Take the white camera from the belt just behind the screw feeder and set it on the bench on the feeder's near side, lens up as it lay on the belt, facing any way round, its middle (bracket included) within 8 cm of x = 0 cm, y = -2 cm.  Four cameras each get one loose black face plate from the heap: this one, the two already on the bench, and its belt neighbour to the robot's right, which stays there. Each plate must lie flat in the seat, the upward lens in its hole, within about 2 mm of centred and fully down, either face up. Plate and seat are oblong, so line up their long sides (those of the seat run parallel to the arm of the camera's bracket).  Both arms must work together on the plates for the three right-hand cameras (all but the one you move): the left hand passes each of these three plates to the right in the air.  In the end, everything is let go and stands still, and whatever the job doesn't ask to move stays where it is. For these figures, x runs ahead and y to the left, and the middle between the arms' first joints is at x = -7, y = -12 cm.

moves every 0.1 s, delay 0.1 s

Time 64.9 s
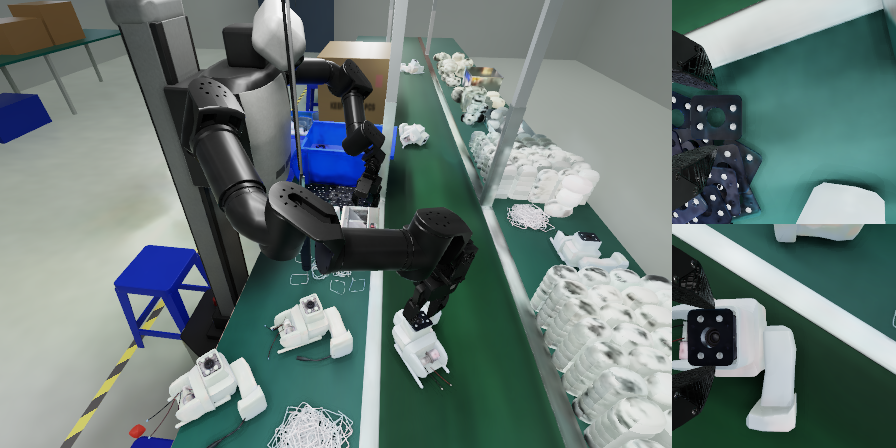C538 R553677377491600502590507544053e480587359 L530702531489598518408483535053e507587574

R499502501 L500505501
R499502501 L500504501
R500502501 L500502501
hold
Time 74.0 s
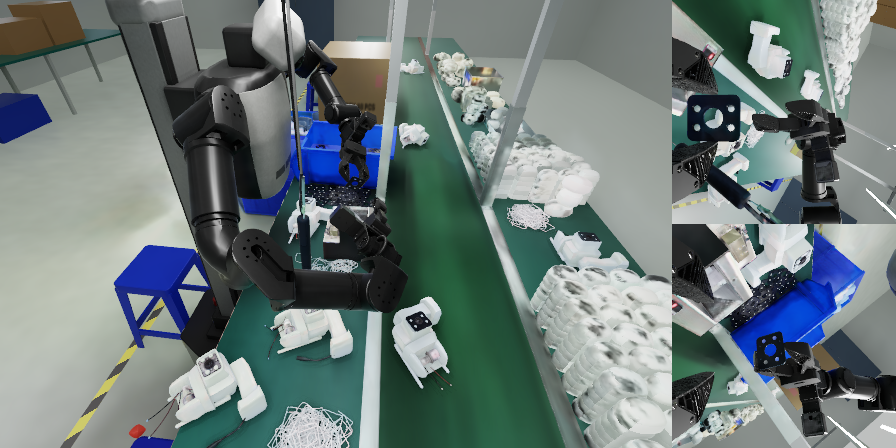C538 R521641449495522597564425520064e460606358 L517638477502524403412455487044e473577601

R494495513506500498500 L499500494494499504500
R495496511505500498500 L500498494494499503500
R495495511505500498500 L499499495495499503500
R496495510504500499500 L499499495496499502500
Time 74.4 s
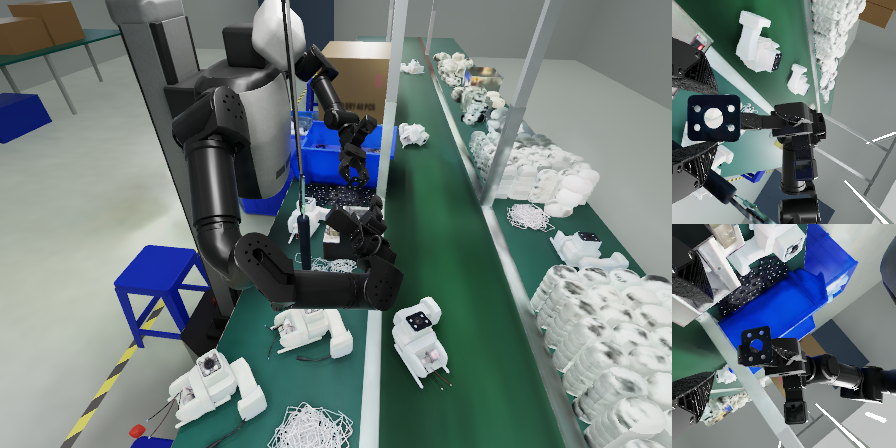C538 R520640454495514599561422514064e460609360 L517637475502516401414450490044e474580600

R496496507503499499500 L499499496497499502500
R498496508503499498500 L500500497497500502500e498509498
R499497508503500499500 L500500497496500502500e498510498
R498498507503500499500 L502499497497499501500
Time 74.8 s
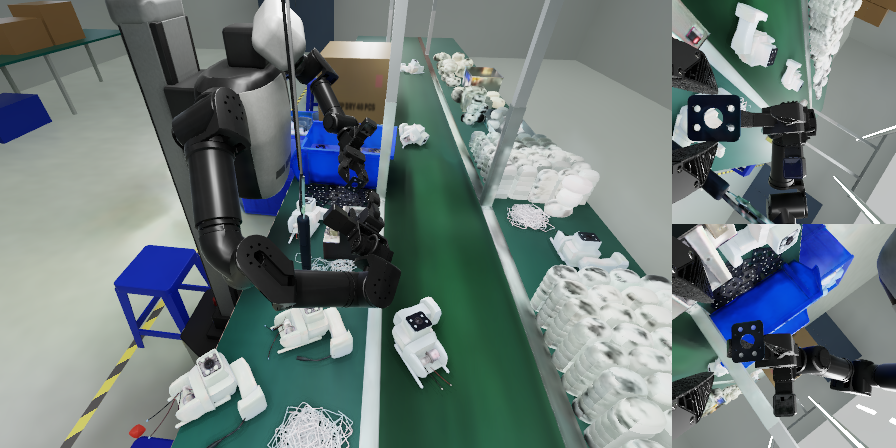C538 R519638457495510599560421511064e460611361 L516637474503511401415447492044e474583599

R498498506503500499500 L501499497497499501500
R499498506503500499500 L501498497497499501500
R499498506 L500500497
R499498505502500499500 L500500497498500501500
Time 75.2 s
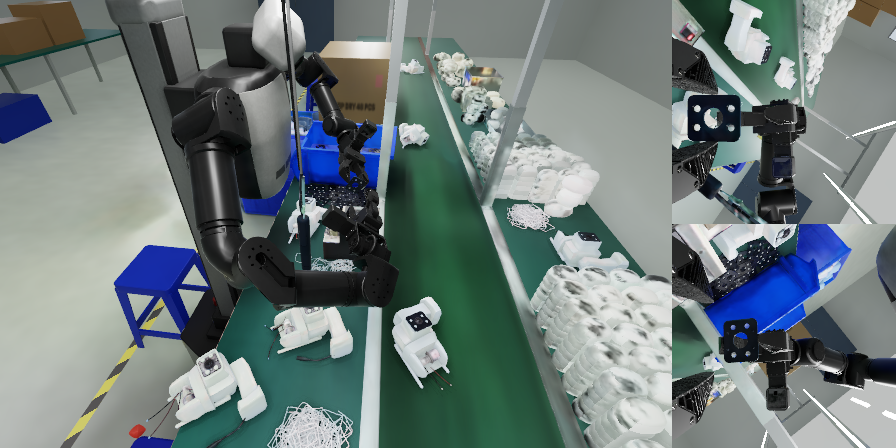C538 R518638460495507600560420508064e459613363 L516637473504508400416446493044e474585599

R499497505503500499500e497508506 L501499497497500501500
R498498505e497508506 L500500497497500501500
R499498505502501499500 L500500498498500501500
R499498505502500498500 L500500498498500502500
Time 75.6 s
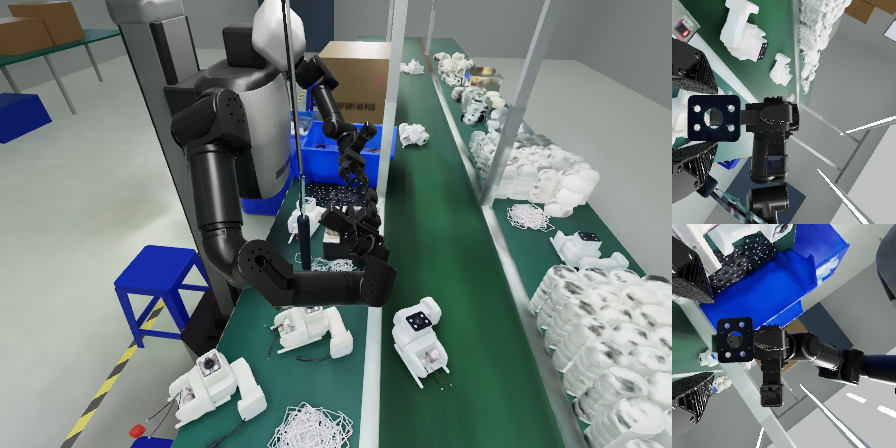C538 R518638461496504600559419506064e459615365 L517637472503504400417445495044e475587598

R499497506503500499500 L501500497498499502500
R499498505 L500500497497499501500
R499499505502500499500 L500500498
R499498505 L500501498498500501500
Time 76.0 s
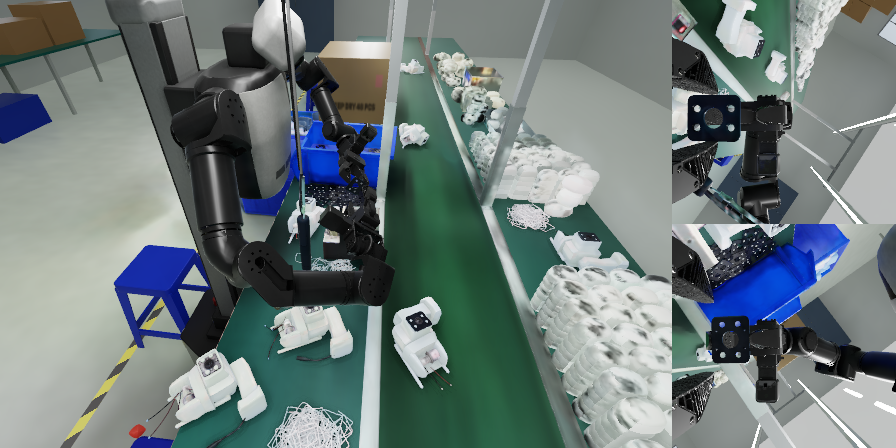C538 R517637463496502600558419504064e458617366 L517636471504501400418443496044e475589597

R499498503
R500498501
hold
hold
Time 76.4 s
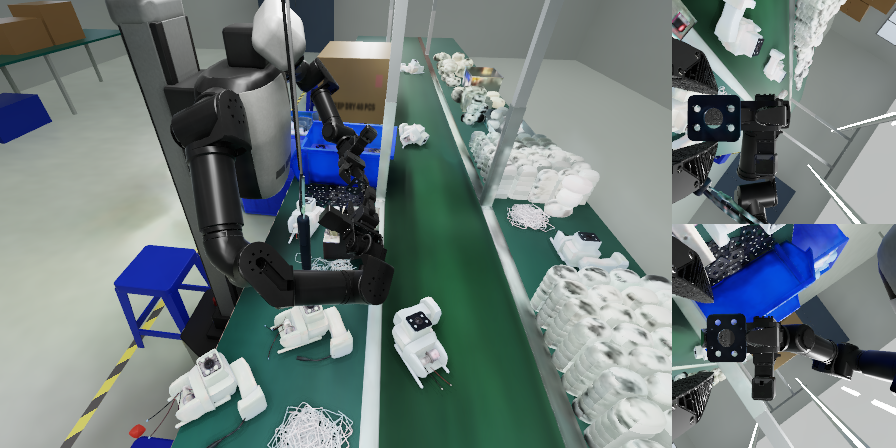C538 R517637464496501600558418503064e458618367 L517637471504500400418443496044e475590597

R500498507
R499498512
R497498513
R498499510
R499498508
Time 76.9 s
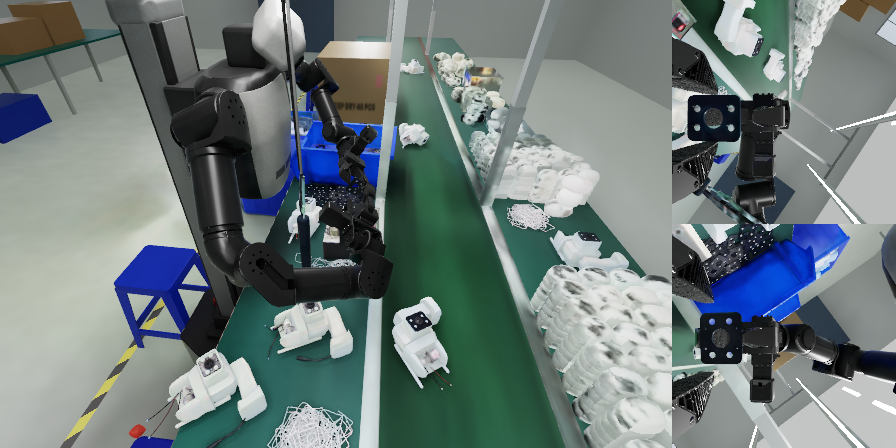C538 R517637468496501600557418503064e458619368 L517637471504500400418443497044e475590597

R499498507
R499499506
R499499506
R499499506
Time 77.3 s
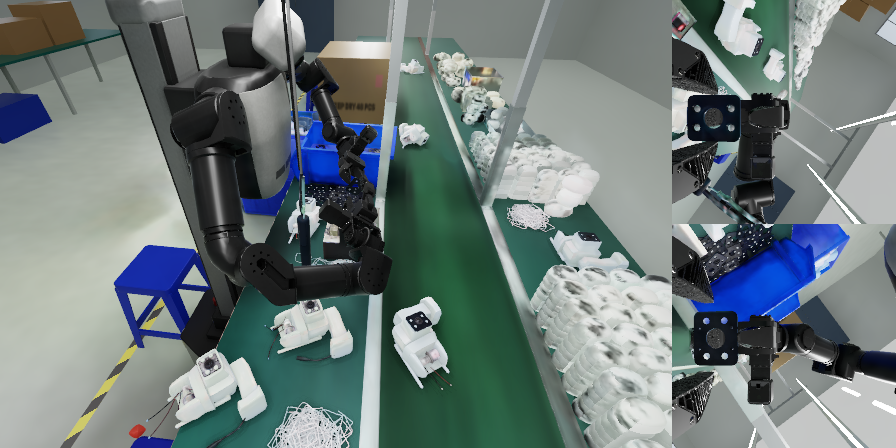C538 R516637471496501600557418503064e458619369 L517637471504500400418443497044e475590597

R499498506
R500498504
R500498502
hold
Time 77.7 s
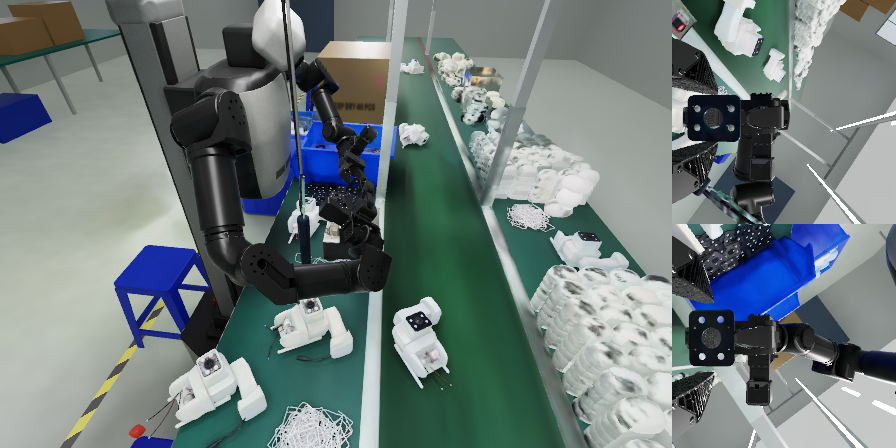C538 R516637472496501600558418503064e458620369 L517637471504500400418443497044e475590597

hold
R500499500501499500482
R500499500501499500482
R500500500500500500486
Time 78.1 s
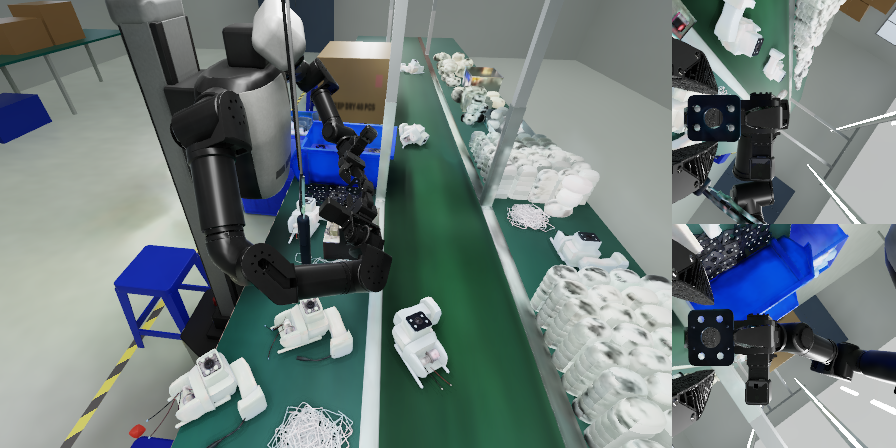C538 R516637472495500600558418503057e458620370 L517637471504500400418443497044e475590597

R500500500500500500494
R499500500500500500494
R500500500500500500494
R500500500500500500504
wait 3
R500500499 L499500501500500500514
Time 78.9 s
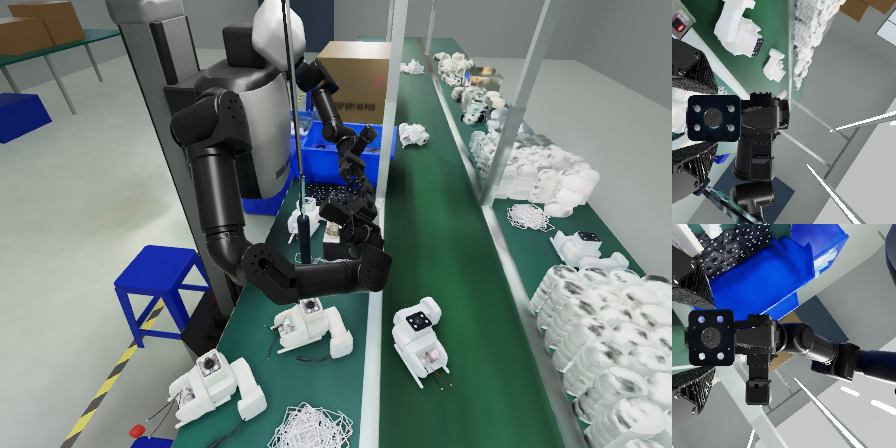C538 R516637472496500600558418503053e458620370 L517637471504500400418443497044e475590597

R500500497 L499500502500500500509
R500500491499500499500 L500501507501500500506
R500502486498500498500 L500501511
R501501484497500498500 L501501513502500500500
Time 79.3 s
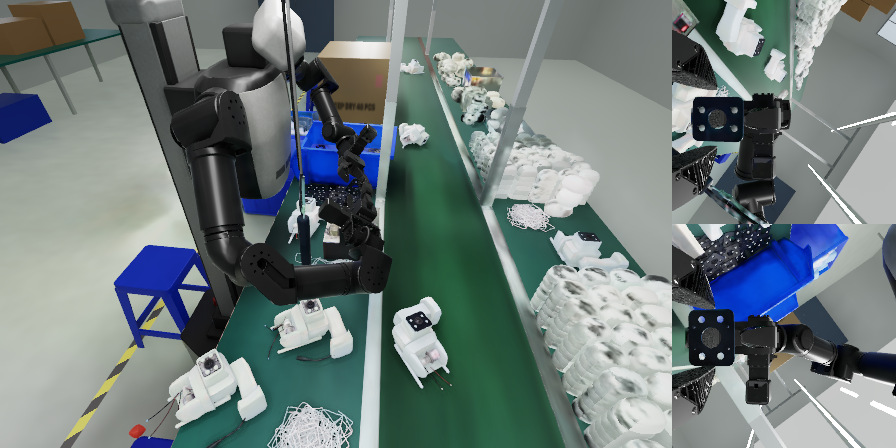C538 R516637470495501600557418503053e458619369 L516637472504500400418443497053e475589597

R501501489 L501501509
R500500490496500497500 L501501510503500499500
R499501488494500496500 L501502513505500498500
R499501486494500495500 L501503515506500497500
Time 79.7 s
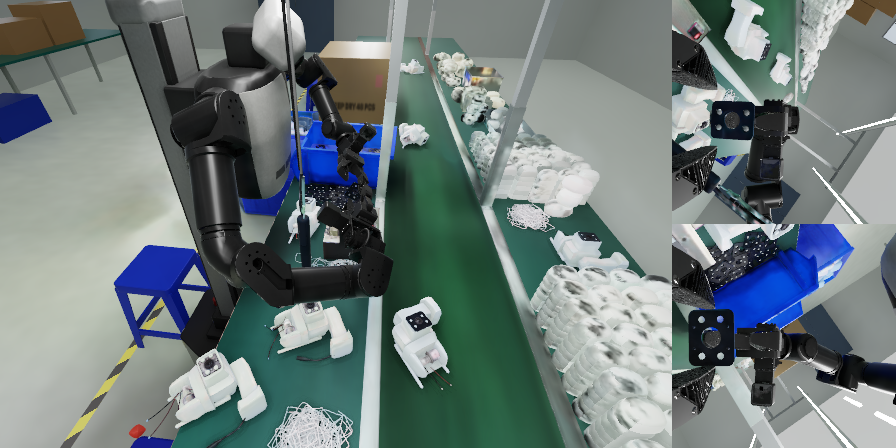C538 R516638466495506600554416508053e457617366 L516638476504504400418442494053e473585599

R499502486494499495500 L502502515506500497500
R499501490495500497500 L502501511505500498500
R499501490494500496500 L503501511505500498500
R497502489493499495500 L502503512507500498500
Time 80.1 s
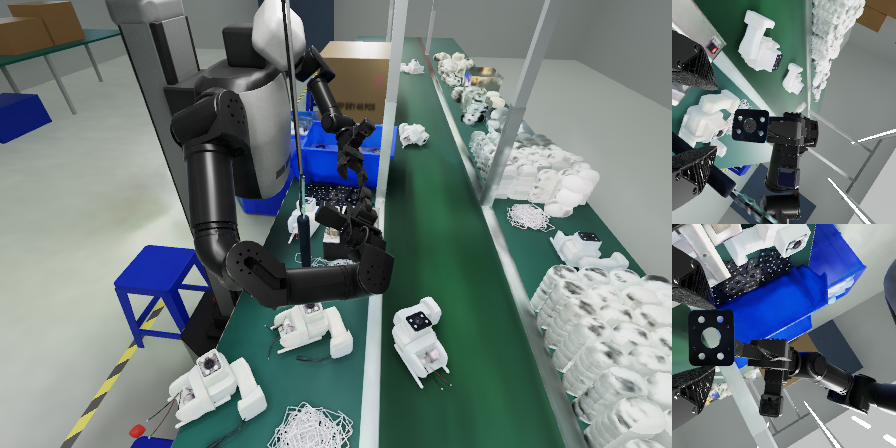C538 R515638461495515599549414515053e456613362 L516640482504512401417445490053e471580601

R498502487493499495500 L503504514508500497500
R499502487493499495500 L502503514507500497500
R500502490494500496500 L502502510505500498500
R499501490494499496500 L502503510506501498500
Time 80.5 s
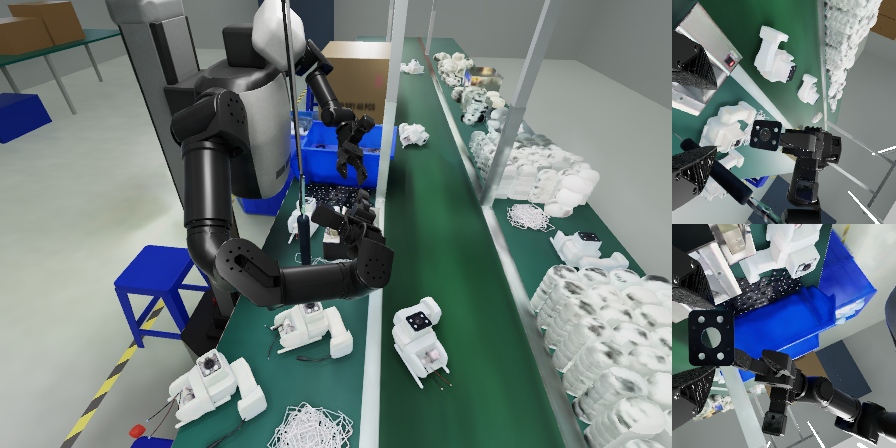C538 R514640456495524597544413524053e454609358 L516642487504522402416448485053e469575602

R497502489494499496500 L502504512507501497500
R497502487493499495500 L503504514508500497500
R497502487493499495500 L502505513508500497500
R498502490494499496500 L502503510505501497500
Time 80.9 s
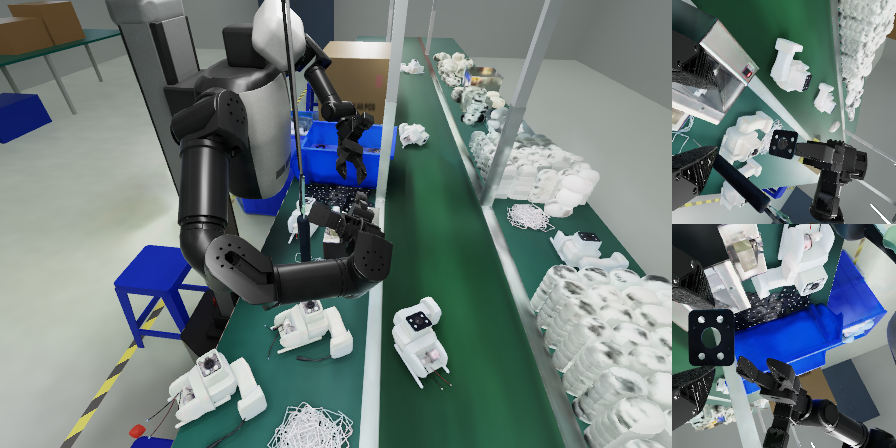C538 R513641452495533594538413533053e453606355 L515645491504532405415452481053e467571603

R498503491494499497500 L502503510505501498500
R497503489493498496500 L502505513507501498500
R498502487493498495500 L503505514508500497500
R498502487493498495500 L503505513508500497500
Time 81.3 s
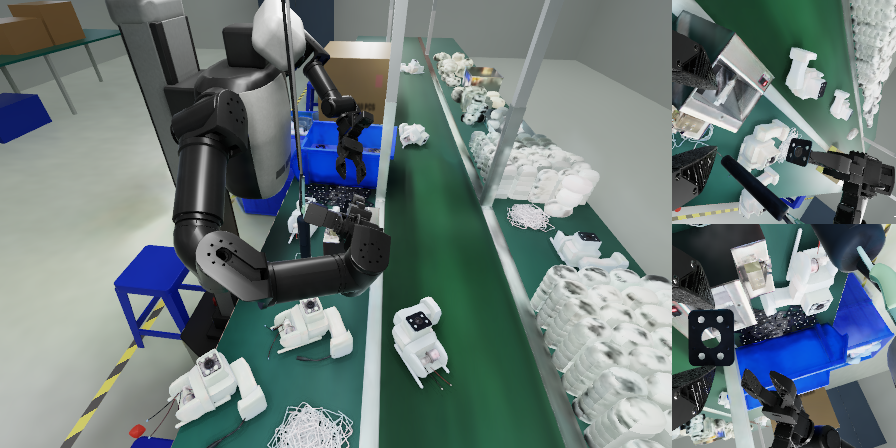C538 R511642447495542591533415541053e451602352 L515648496503540408413455478053e465568604

R498502490494498496500 L502503510506501498500
R497502490494498496500 L502503510505501498500
R496502488494498496500e495496496 L502505511506501497500
R497502487493498496500e495495496 L502506513508501497500
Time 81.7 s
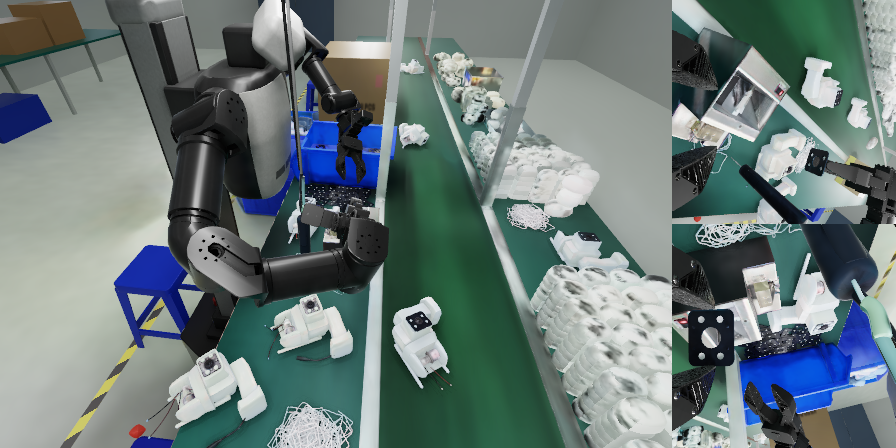C538 R510644443496550586527417550053e450599350 L515651501503548413412460475053e464565604

R496503488493498496500 L502506513508501498500
R497503490494498496500 L503504510506501498500
R497503490494498496500 L503504510505501498500
R496503489494497497500 L502505511506501498500
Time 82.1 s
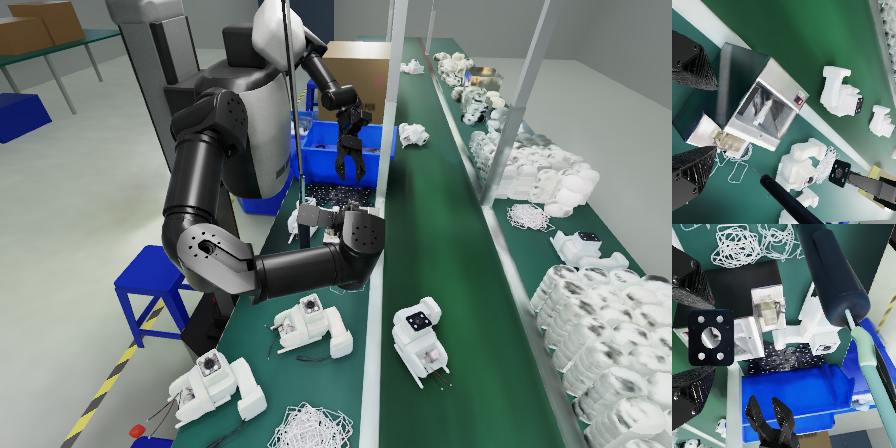C538 R509645438496558581521421558053e448596349 L515654505503557418411464472053e463563604

R496503487493497497500 L502506512507501497500
R497503487493498496500 L502506512507502497500
R497503489494498496500 L502505511506501498500
R496503490494497497500 L503505510506501498500e502492499
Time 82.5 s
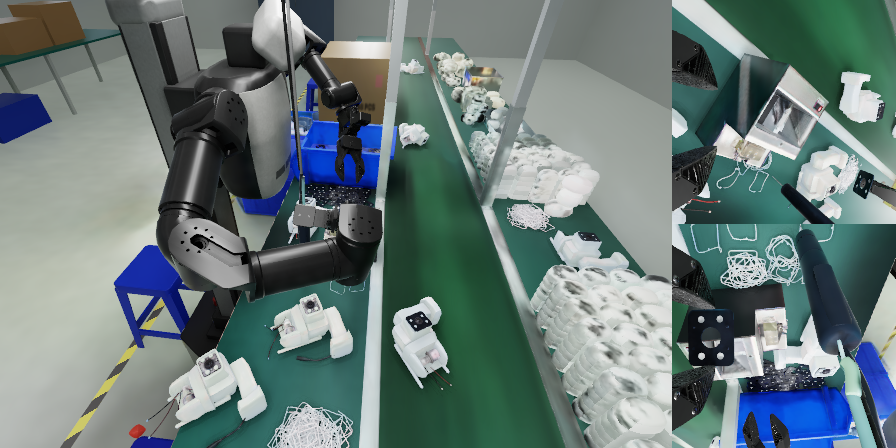C538 R507646433496566575515426566053e447593347 L515658510502564424410469471053e462561604

R495504489493497497500 L502506511507501498500e502493499
R496503488493497496500 L500508513508502499500
R496503487493497496500 L500507512507502498500
R497502489494497497500 L503504509506501498500
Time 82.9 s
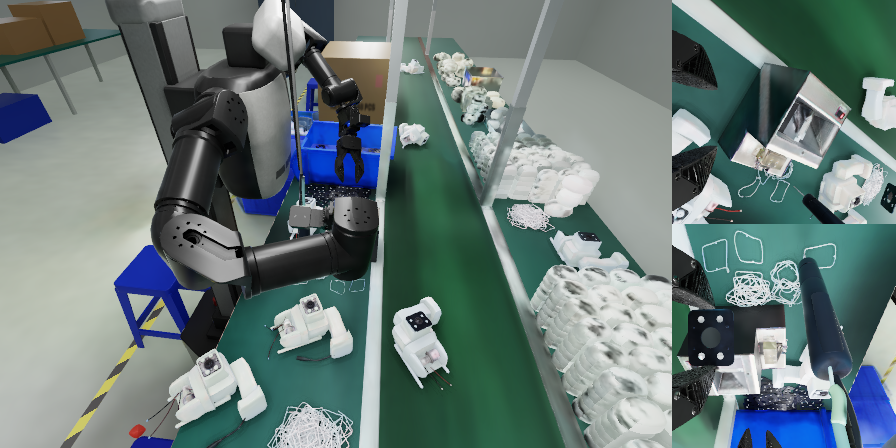C538 R505648429496573568509432573053e446591346 L514661515502572431409473469053e463559604

R497502489494497497500 L502505510506501499500
R496503488493497497500 L502505511506502498500
R495504487493497497500 L502506511507502498500
R496504487493496496500 L501507511507502498500
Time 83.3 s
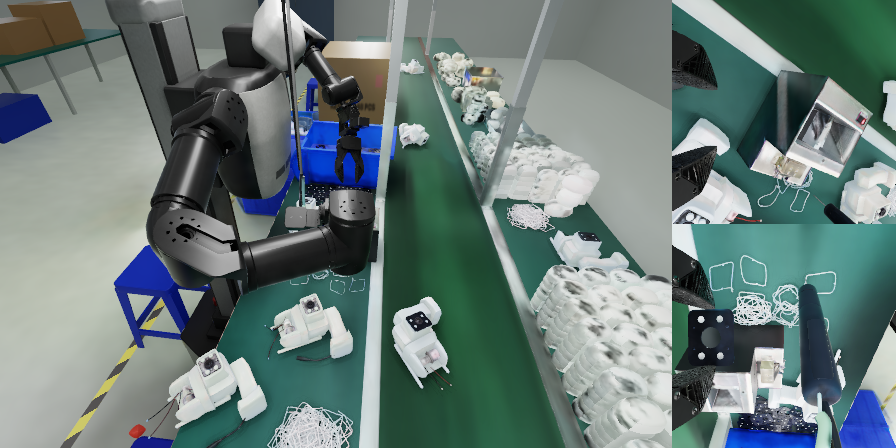C538 R504650424496579561503439579053e445588345 L514664520502578438408477469053e463559604

R497503489494497497500 L502505508506502498500
R496502490494497498500 L501506509506501499500
R496503488493496497500 L501507509506502498500
R496504488493496497500 L501508510507502498500
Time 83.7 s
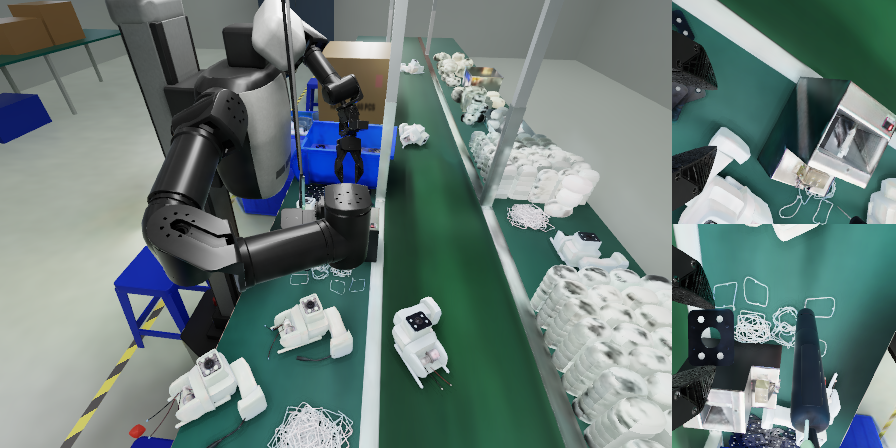C538 R502651419497584553497446584053e445586344 L514668525502584446407482469053e463559604

R496504488493497497500 L500508510507502499500
R496503489494497498500 L501506508505502499500
R496504489494496498500 L501507509505502499500
R495505488494496498500 L500508510507502499500
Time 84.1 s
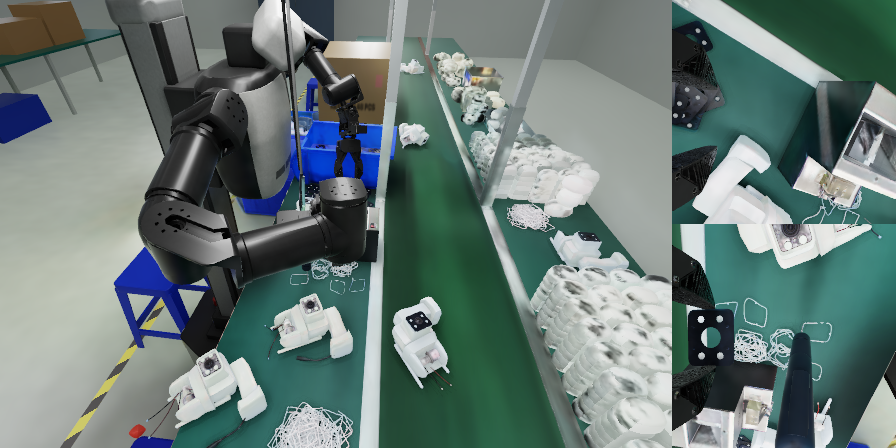C538 R500653415497589545491455589053e444584344 L514671529502589454406486470053e464561604

R495505487493496498500 L500508510507502499500
R495504487493496498500 L501508508506502499500
R495504490494496498500 L501508509506501499500
R495505489494497498500 L501507508506502499500
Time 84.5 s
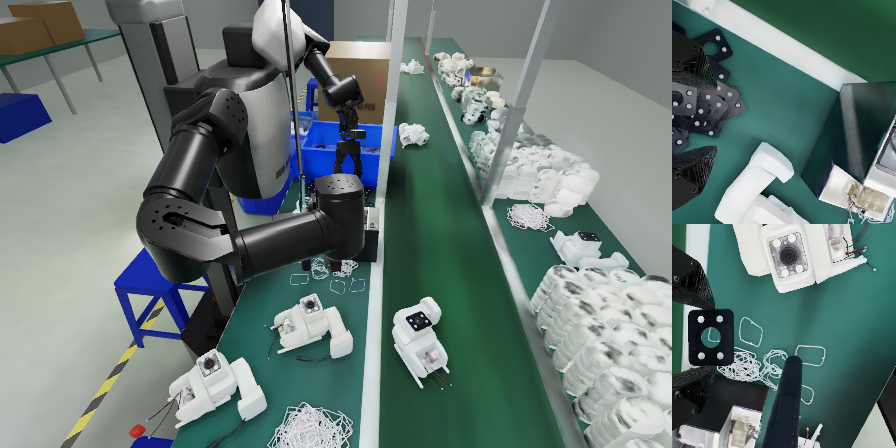C538 R498655410498593537484464592053e443583343 L514675534501593463405490471053e466563603

R495505488493496498500 L501508509506502500500
R495505488493496498500 L500509508506502500500
R495505489494496498500 L500509509506502499500
R495505488494496499500 L500508508506502499500
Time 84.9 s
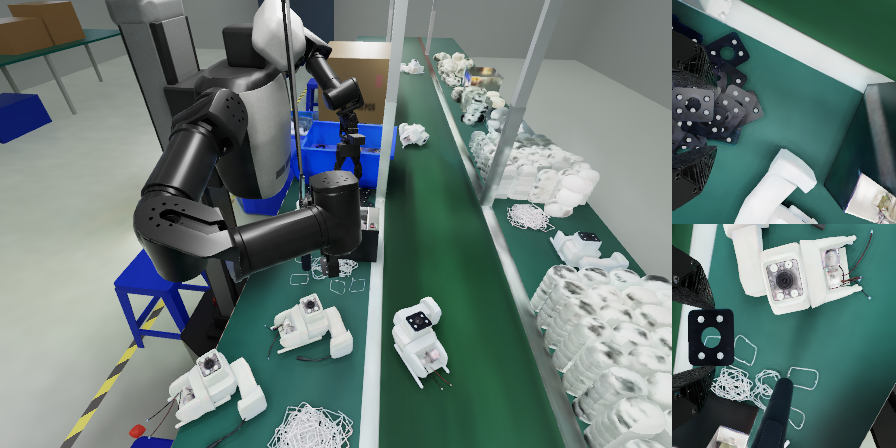C538 R497657405499596528478473594053e443582343 L514679539501596472404493473053e468567603

R495507489493496499500 L500509508506502500500
R495507491494496499500 L501509506505502500500
R495506492495497499500 L500508506505502500500
R496505492495497499500 L500508507505502500500
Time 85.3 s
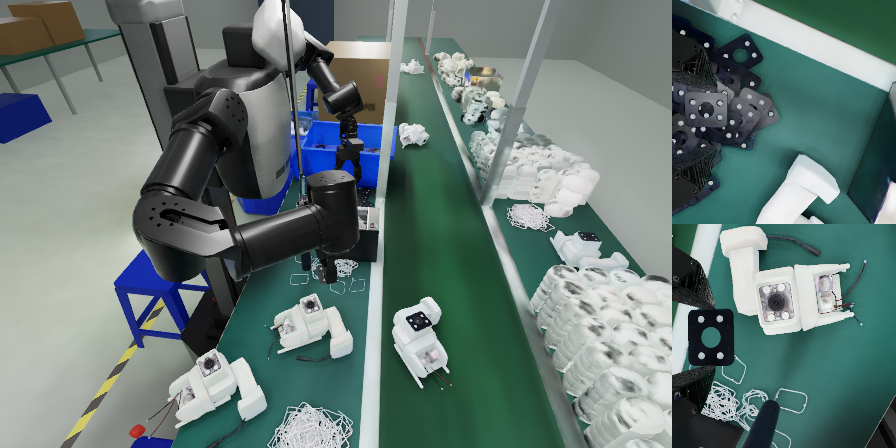C538 R495660400499598519473482595053e443582343 L513683542501598481403496475053e470571602

R496505492495497500500 L500507505504502500500
R496505493496497500500 L499507504504501500500
R498504496497498500500 L499505504503501500500
R498504496497498499500 L499505502502501500500
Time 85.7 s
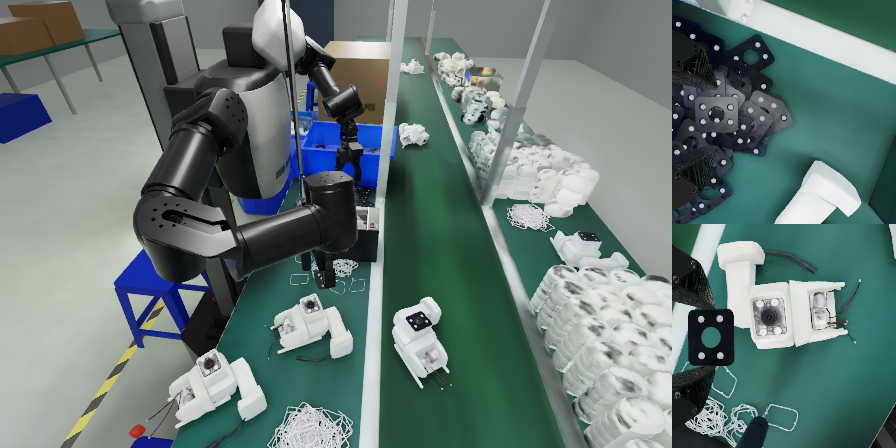C538 R493662397499599512469488594053e443582343 L514686545501599487403498477053e471575602

R498504498497498500500 L499506503503501500500
R498504497497498500500 L499506502503501500500
R499505499 L499505501
R499504497498499500500 L499504501502501500500
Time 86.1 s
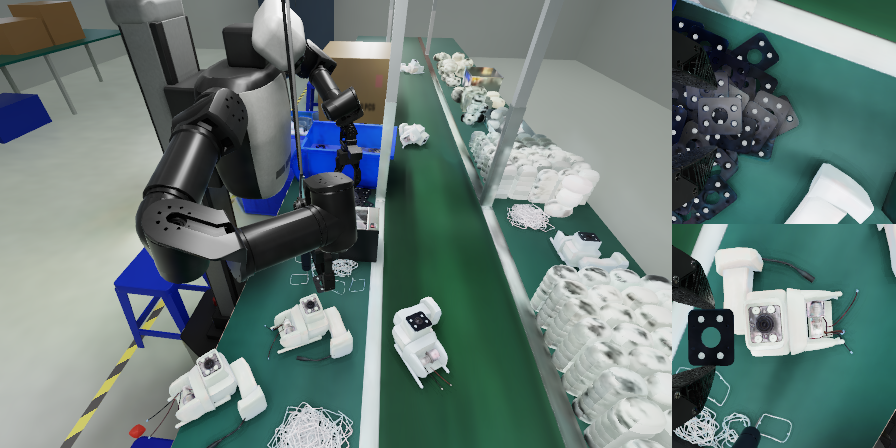C538 R493664396499600508467492594053e443583343 L513688546501600491403499478053e472577601

R498504498497498500500 L500504503503501500500
R498504499 L500504501
R499503499498498500500e502496499 L500504501502500500500
R498504497497498500500e502496499 L500505502503500500500
